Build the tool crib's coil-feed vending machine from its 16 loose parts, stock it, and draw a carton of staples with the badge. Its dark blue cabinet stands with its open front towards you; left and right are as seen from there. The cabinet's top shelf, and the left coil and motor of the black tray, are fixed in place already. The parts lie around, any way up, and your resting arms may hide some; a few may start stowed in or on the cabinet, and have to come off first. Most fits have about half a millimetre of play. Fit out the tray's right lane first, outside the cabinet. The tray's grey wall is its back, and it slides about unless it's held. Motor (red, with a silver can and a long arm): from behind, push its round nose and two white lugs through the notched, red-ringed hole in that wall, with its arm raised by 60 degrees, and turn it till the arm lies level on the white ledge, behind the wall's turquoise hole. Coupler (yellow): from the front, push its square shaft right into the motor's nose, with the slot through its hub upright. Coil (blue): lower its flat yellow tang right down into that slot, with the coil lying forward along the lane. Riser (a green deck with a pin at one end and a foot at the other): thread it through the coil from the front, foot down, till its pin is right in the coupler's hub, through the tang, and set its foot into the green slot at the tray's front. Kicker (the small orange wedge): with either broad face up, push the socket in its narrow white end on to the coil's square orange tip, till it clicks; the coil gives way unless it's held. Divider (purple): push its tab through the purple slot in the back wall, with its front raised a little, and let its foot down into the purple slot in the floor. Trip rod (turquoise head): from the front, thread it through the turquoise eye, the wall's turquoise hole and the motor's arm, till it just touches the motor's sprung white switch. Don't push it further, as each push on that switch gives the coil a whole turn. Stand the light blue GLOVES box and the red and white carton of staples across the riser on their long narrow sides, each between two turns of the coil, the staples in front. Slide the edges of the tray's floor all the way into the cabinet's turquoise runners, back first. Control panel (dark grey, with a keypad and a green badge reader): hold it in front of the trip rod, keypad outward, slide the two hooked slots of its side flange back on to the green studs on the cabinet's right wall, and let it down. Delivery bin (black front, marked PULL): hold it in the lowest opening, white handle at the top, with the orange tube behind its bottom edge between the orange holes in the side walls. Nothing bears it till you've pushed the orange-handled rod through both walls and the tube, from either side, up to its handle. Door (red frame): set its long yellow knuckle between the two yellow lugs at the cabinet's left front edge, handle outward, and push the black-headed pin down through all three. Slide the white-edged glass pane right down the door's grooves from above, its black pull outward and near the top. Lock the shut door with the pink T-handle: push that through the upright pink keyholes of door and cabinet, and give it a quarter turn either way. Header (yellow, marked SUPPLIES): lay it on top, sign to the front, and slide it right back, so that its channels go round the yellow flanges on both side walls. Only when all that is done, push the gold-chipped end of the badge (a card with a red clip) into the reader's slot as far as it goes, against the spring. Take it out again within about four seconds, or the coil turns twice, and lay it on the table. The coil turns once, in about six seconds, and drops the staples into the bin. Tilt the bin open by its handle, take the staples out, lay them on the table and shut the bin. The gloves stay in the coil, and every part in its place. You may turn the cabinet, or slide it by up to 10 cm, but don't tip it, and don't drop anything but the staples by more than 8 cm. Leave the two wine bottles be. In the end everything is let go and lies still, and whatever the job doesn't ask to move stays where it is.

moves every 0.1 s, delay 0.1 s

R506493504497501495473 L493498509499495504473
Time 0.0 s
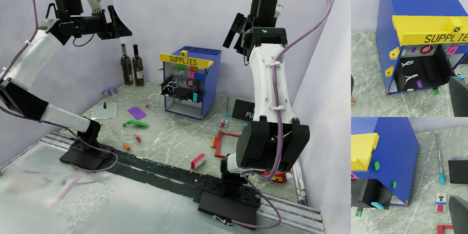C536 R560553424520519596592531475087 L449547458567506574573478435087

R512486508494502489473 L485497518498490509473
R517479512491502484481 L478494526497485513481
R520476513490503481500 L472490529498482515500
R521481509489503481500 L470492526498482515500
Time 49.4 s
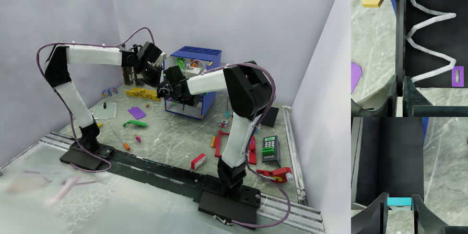C536 R521620448538542582591501458018 L480612468533562571590501457004

R498494497 L498495498
R498494499 L499496500
R499495499 L499496500
R499494499 L499496500
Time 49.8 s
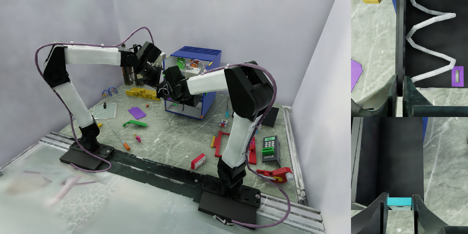C536 R520619447538542582591501458018 L480611467533562571590501457004

R499494500 L499496500
R499495500 L499496500
R499495500 L500496501
R499495501 L500497501
R499495501 L500497501
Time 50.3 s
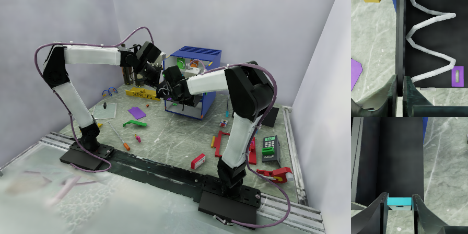C536 R520619447538542582591501458018 L480611466533562571590501457004

R500496501 L500497501
R500497501 L501498502
R500498502 L501498502
R500498502 L501498502
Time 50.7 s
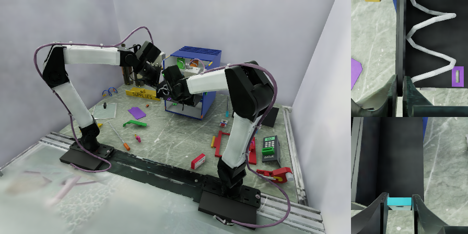C536 R520619446538542582591500458018 L479611466533562571590501457004

R500497502 L501498501
R500498502 L502498501
R500498501 L502498501
R500498501 L502498501
L501499501
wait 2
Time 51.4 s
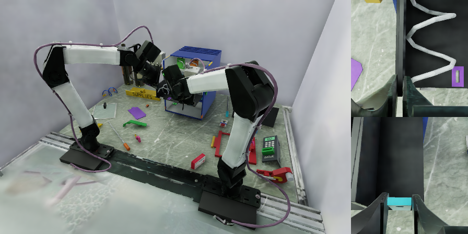C536 R520618447538541583591500458018 L479610466533562571590501457004

hold
R493500488 L495500487
R487500474 L489500473
R482501461 L482501462
R480505454 L479506453
R481515453497500501490 L480517452
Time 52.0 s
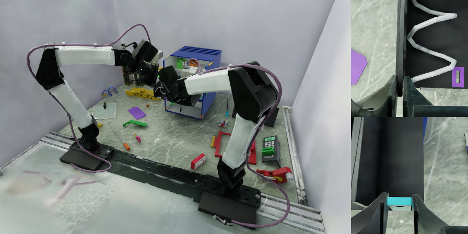C536 R516615441539538584591501458018 L476607461533560573590503457004

R483523453495500501490 L483525454496500499497
R486533458495500501490 L486536459496500499497
R488541462495501501490 L489544464496500500497
R491551470496501501490 L491552472496500500497
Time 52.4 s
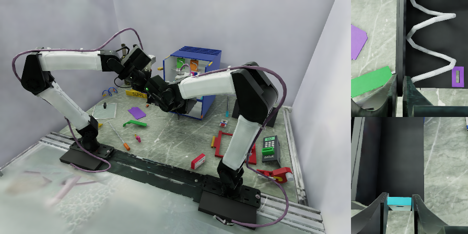C536 R510618428538538585591501459018 L470610448534559573590502457004

R493558476497502502490 L494558477496500501497
R496559481498502501490 L497560483
R498557486 L499557487
R500555490 L500554490
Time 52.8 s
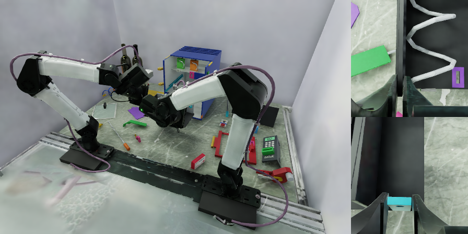C536 R507632422537541583591500459018 L467624441533561572590502457004

R501549493 L501549493
R503541495 L502540495
R504534496 L503534496
R504529497 L503529497
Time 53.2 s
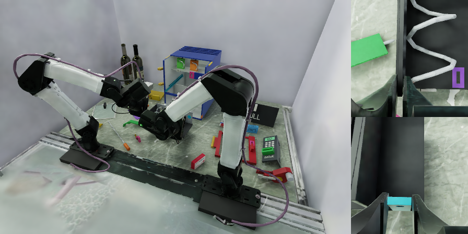C536 R506644420537541583591501459018 L466637440532562571590502457004

R505526497 L503527497
R505523498 L503523497
R505520498 L503520497
R505518498 L503519497
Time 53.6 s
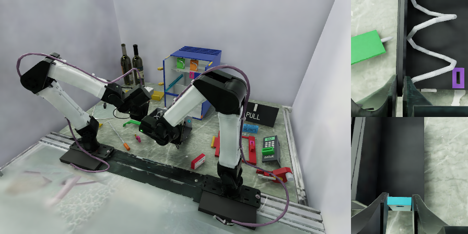C536 R506650420537541583591501459018 L466642440532562572590503457004

R506516497 L503517497
R506516497 L503517497
R506516497 L503517496
R505515497 L502516496
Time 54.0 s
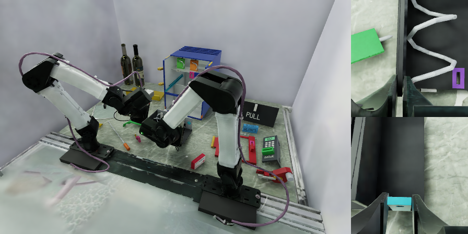C536 R506653420537541583591501459018 L466645440532562572590503457004

R505513497 L502514497
R505510497 L502511497
R506508497 L502509496
R506507497 L502508496
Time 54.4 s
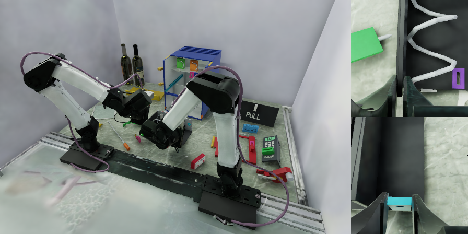C536 R506655420537541583591501459018 L466647440532562572591503458004

R506507497 L502508496
R506507497 L502508496
R505506498 L502507497
R504506498 L501506497
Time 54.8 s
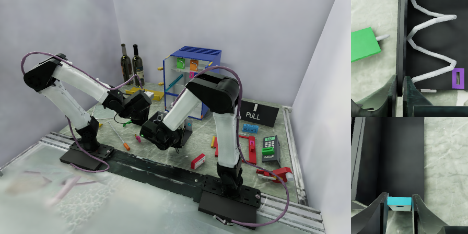C536 R507655420538541583591500459018 L466647440533561572590502457004

R503505498 L500505498
R502504498 L500504497
R502504498 L499504497
R502503498 L499504497
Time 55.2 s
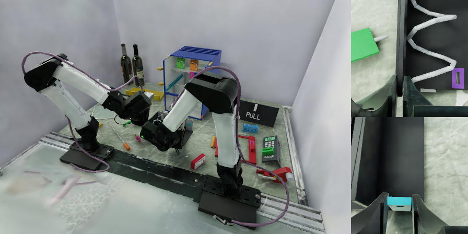C536 R507656420538539584591500458018 L466648440533560573590501457004

R502503498 L499503497
R502503498 L499503497
R502503498 L499503497
R502503498 L499503498
R502503498 L499503498
R502503498 L499502499
R501503499 L499502499
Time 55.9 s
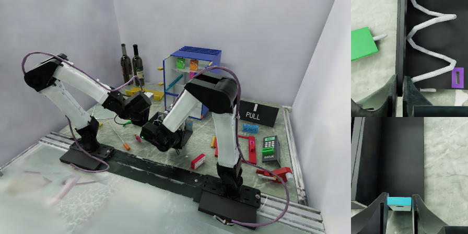C536 R507656419538539584591500458018 L467648440534560572590501457004

R501502499 L498502500
R501502499 L498502500
R501502499 L498502500
R501502499 L498502500
R501502499 L498502500
L498501500
R501501499499500500514 L499501500500500501514
R501501500499500500514 L500500500500500500514
R500501500499500500513 L500500501501500500512
